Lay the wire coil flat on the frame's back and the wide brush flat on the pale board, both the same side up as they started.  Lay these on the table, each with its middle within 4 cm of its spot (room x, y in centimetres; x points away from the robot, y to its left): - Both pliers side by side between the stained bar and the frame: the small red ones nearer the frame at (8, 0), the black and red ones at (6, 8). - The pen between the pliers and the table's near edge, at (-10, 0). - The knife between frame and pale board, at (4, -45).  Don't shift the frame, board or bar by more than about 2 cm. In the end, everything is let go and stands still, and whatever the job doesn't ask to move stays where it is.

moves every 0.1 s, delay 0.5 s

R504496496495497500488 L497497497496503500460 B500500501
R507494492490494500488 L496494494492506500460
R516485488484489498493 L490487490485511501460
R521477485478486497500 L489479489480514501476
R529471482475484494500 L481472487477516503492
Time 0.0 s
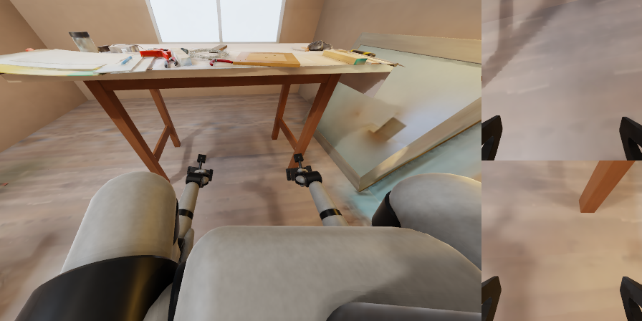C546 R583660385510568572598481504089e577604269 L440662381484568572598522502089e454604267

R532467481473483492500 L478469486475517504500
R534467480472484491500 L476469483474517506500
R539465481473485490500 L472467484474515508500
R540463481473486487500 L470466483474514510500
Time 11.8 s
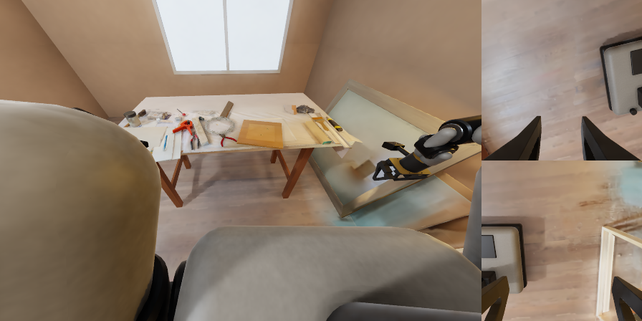C547 R645610331500599516600500500077e620519258 L402610330502600510597500474030e415517257

B519493507
B518494507
B518494507
B518494507
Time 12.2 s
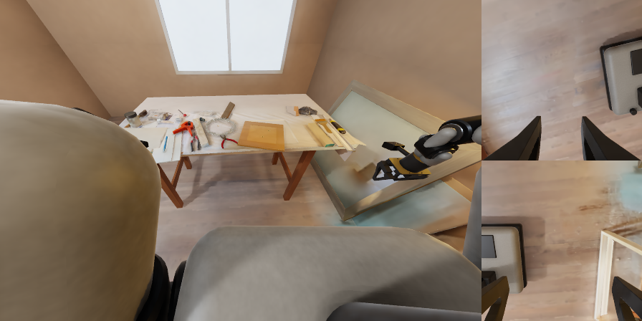C546 R645606332500599516600500500077e620516259 L402606331502600510597500474030e415514258

B518494507
B518494507
B518493507
B518493507
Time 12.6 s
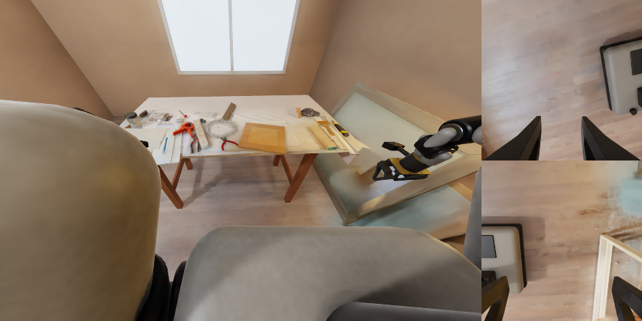C545 R642607331500599516600500499077e617516258 L398607331502600510597500474030e411514258

B518493507
B518494507
B518494507
B518494507
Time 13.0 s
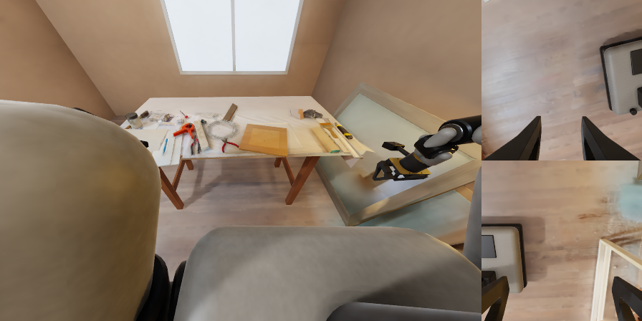C546 R643608332500599516600500500077e618517259 L399608330502600510597500474030e413515257

B518494508
B518494507
B518494507
B518493507
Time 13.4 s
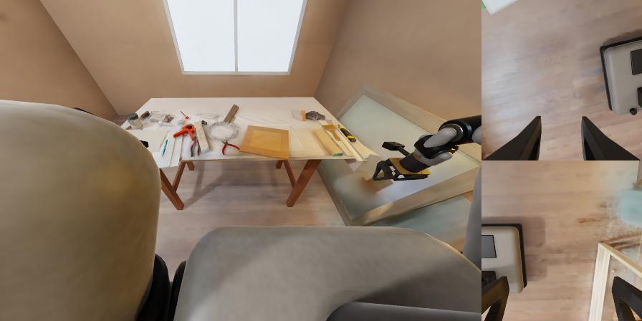C545 R642609328500599516600500499077e617518255 L399609327502600510597500474030e412516254

B518493507
B518493507
B518494507
B518494507
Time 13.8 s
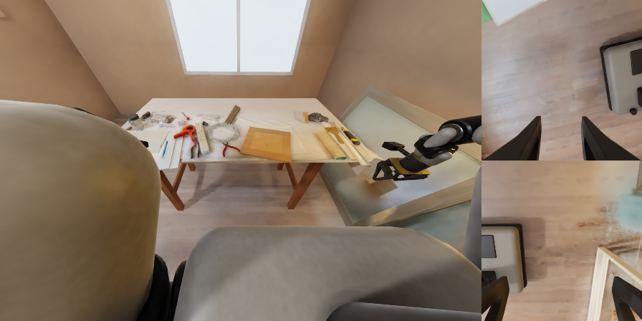C546 R641609335500599516600500499077e616519262 L398609335502600510596500474030e411517262

B518494507
B518494507
B518493508
B518493508
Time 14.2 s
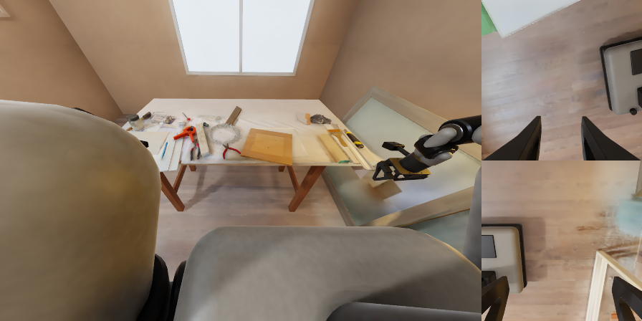C546 R641605333500599516600500499077e615514260 L397605334502600510596500473030e410512261

B518493507
B518494507
B518494507
B518494507
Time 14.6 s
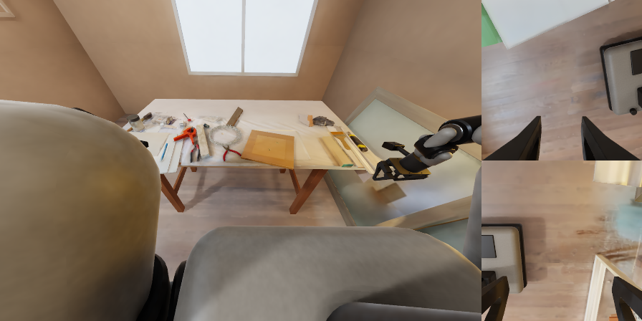C546 R644611331500599516600500499077e618520258 L400611331502600510597500474030e413518258

B518494507
B518493507
B518493507
B518493507
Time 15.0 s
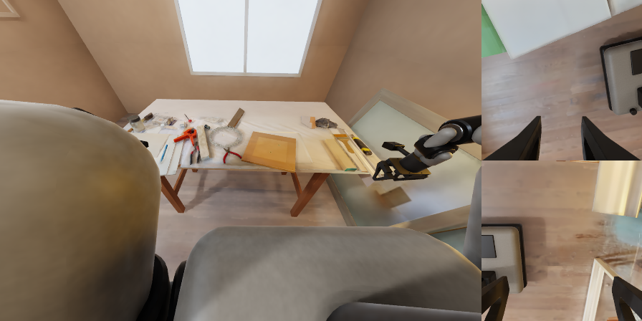C546 R644609335500599516600500500077e620519262 L401610332502600510597500475030e414517259

B518494507
B518494507
B518494507
B518494507
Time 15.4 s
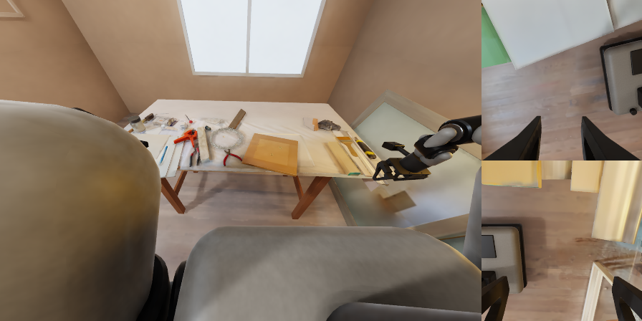C546 R644611334500599516600500500077e619520261 L401611332502600510597500474030e414519259

B518493507
B518493507
B518493507
B518494507
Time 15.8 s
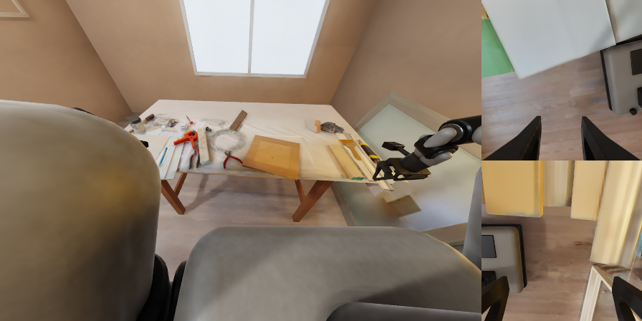C546 R645609331500599516600500499077e619518259 L401609332502600510596500474030e414516259

B518494508
B518494507
B518493507
B518493507
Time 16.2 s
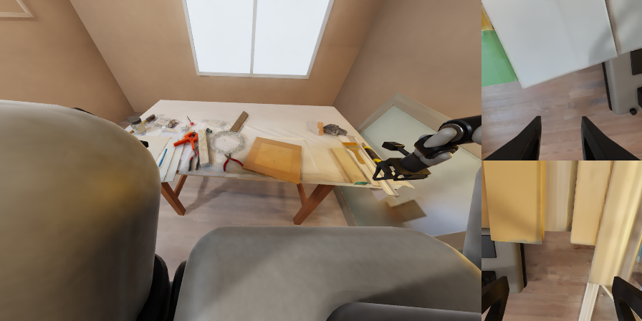C546 R647608332500599516600500500077e621517259 L403608331502600510597500474030e416515258

B518493507
B518494507
B518494507
B518494507
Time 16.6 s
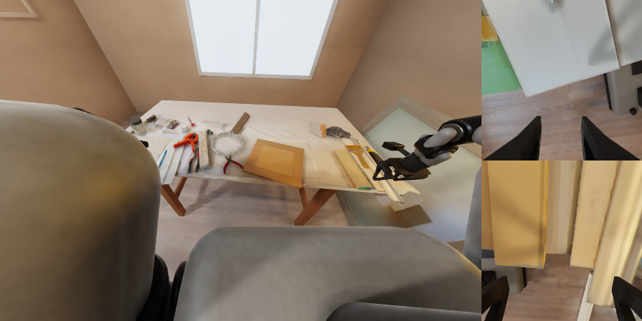C546 R648610329500599516600500499077e622519256 L404610330502600510596500473030e417517257

B518494507
B518493507
B517493507
B518493507
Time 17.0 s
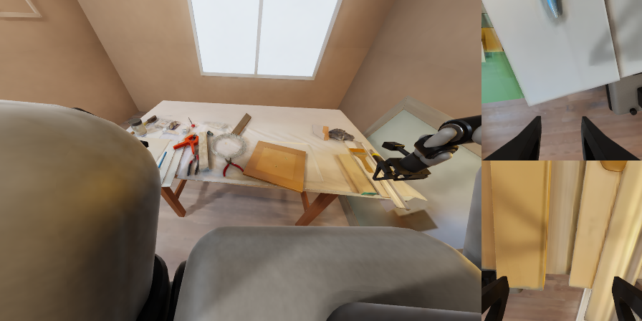C546 R644608332500599516600500499077e618518259 L400608332502600510597500474030e413516259

B518494507
B518494507
B518494507
B518494507
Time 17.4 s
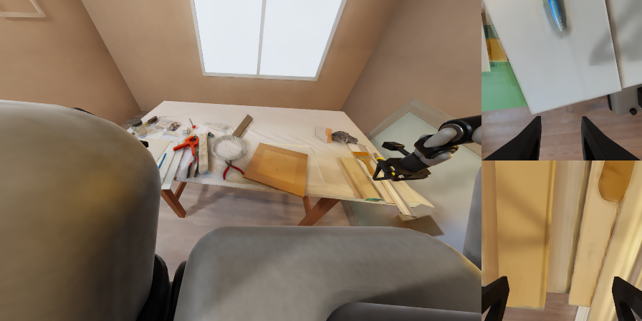C546 R643609330500599516600500499077e617518258 L399609331502600510596500474030e412517258

B518493507
B518493508
B518493507
B518493507
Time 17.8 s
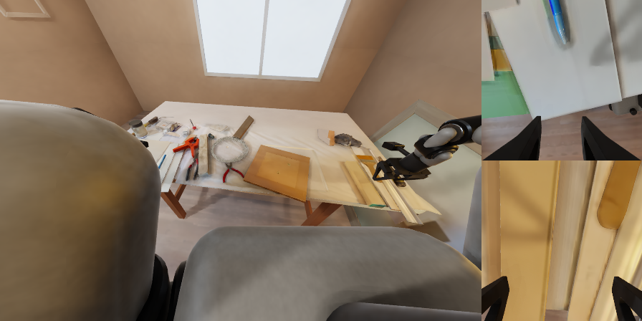C546 R643610331500599516600500499077e617519259 L399610333502600510596500473030e412517260

B518494507
B518494507
B518494507
B518494507
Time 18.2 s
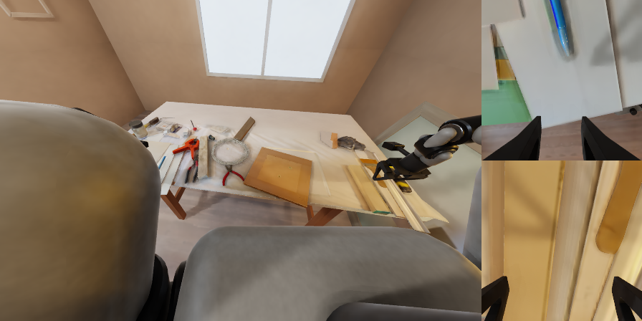C547 R645610326500599516600500499077e619520253 L401610327502600510596500473030e413518254

B518494507
B517494507
B517494508
B517493508
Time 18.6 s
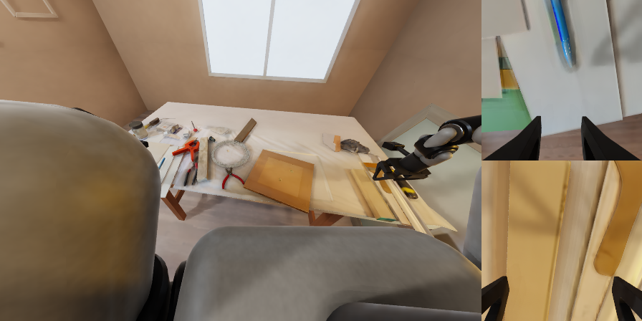C546 R646608333500599516600500501077e621517260 L402608330502600510597500475030e416515257

B518493507
B518493507
B518494507
B513495505
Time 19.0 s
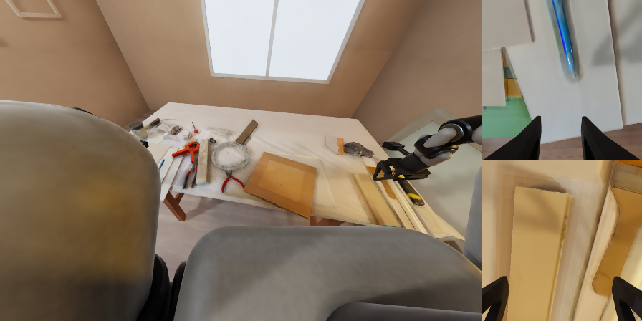C546 R644609333500599516600500500077e619519260 L400609330502600510597500475030e414517257

B508497503
hold
hold
hold
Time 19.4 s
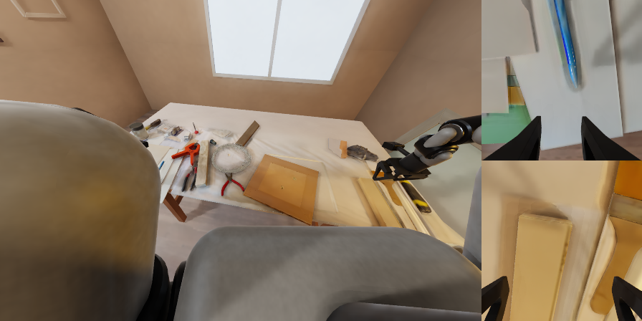C546 R645608333500599516600500501077e620518260 L401608329502600510597500475030e415516257

hold
L507500502500504500515
L513500504501509500515
L526500508501518500509
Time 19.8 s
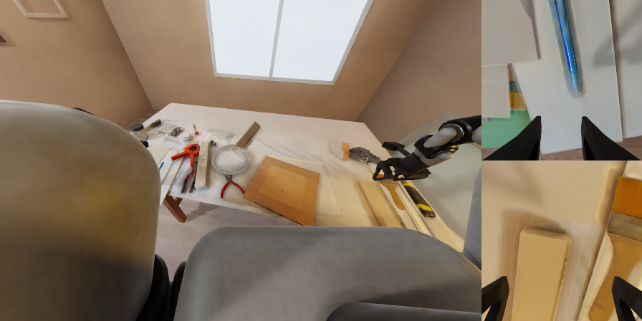C546 R646610332500599516600500500077e621519259 L403610331502600510597500474030e416517258

L533500512501524499500
L542499515501530499500
L547500516501533499500
L550501517501534499500
L549501516501534499500
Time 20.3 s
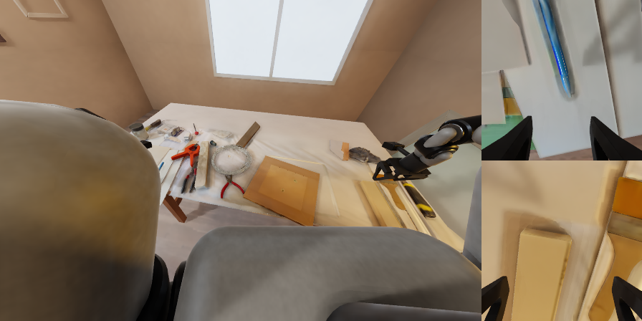C546 R646610332500599516600500500077e621519259 L406610332503600509594501465044e416517258

L549500515500534499500
L549500516500534499500
L549500517501534499500
L550501515500534499500
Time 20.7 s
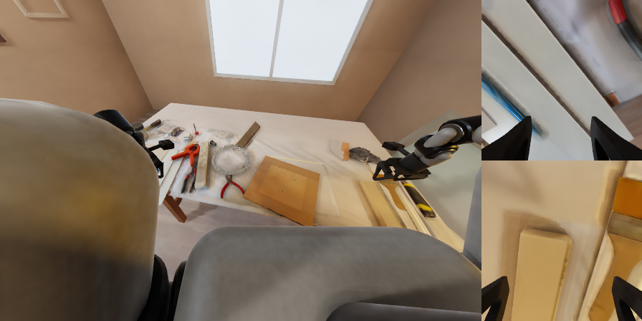C546 R646610332500599516600500500077e621519259 L422610338507599508571501429044e416518260

L550501514500534499500
L550501515500534499500
L544500515500531499500e507521524
L542500514500529499500e509522524
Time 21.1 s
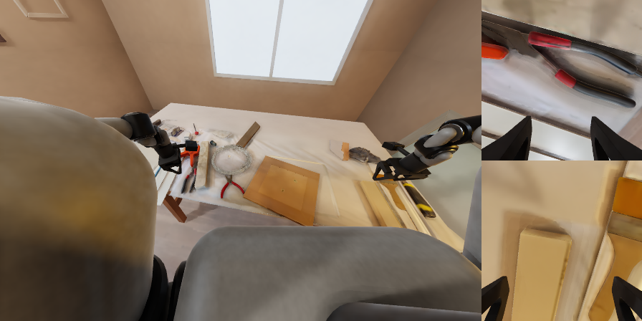C546 R646610332500599516600500500077e621519259 L441611344511599504529500404044e417521265

L533501511500523499500
L526504505499517499500
L517502505500511499500
L512499506500508500500
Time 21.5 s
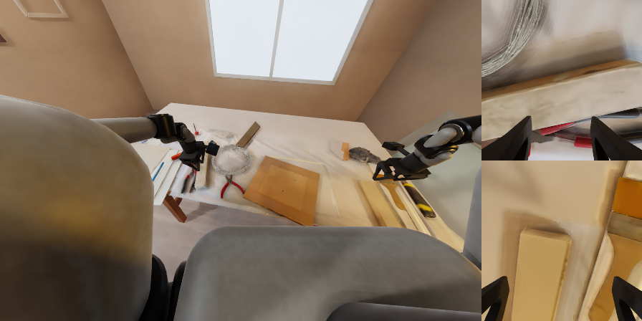C546 R646610332500599516600500500077e621519259 L461612349513599497481500402044e420527274

L505499504500504500500
L503499502
L500498502
L500499502
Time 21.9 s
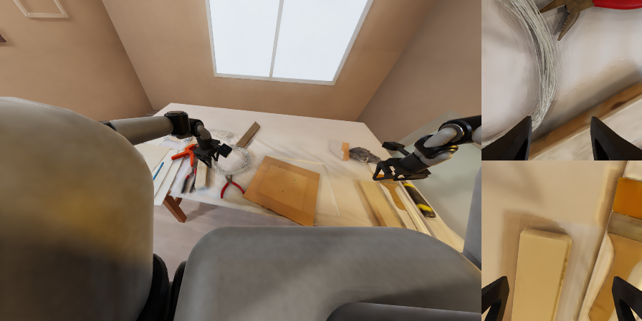C546 R646610332500599516600500500077e621519259 L473612353512599493454500411044e423533281

L500499502
L500499502
hold
hold
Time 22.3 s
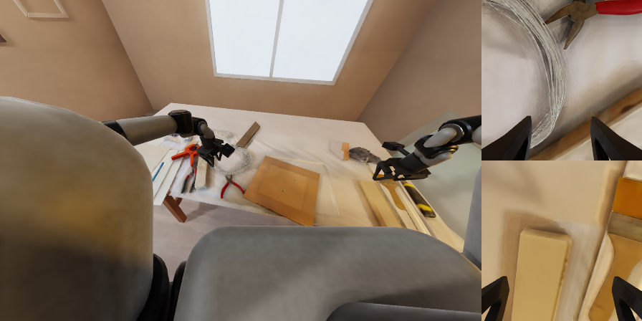C546 R646610332500599516600500500077e621519259 L476612354512599492448499415044e424534283

L503509499
L506519498
L508526496500501500500
L507528495
L504523496
L502518498
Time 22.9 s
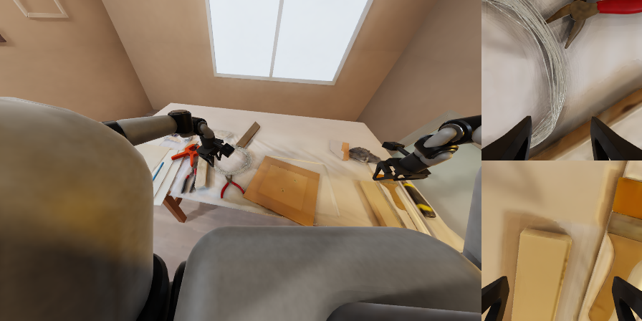C546 R646610332500599516600500500077e621519259 L476613354512599492448500415044e424535283

L501512500
L501510498
L502508498
L501507498
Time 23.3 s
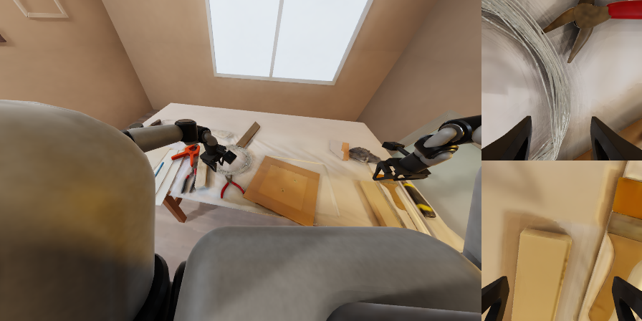C546 R646610332500599516600500500077e621519259 L477620354512599493446500416044e425539285

L501505498
L501504498
L501504498
L501504498
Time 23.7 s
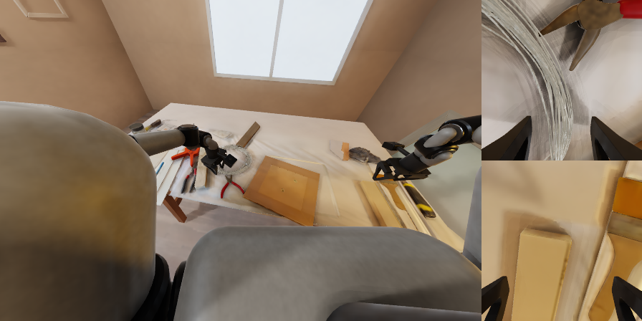C546 R646610332500599516600500500077e621519259 L478625353512599493447500415044e426541285

L501504498
L501504498
L501504498
L501504498
L501504498500500500460
L501504498500500500460
L501502496500499500470
L501501497500499499490
L499502497500499500492
L501502497500500500492
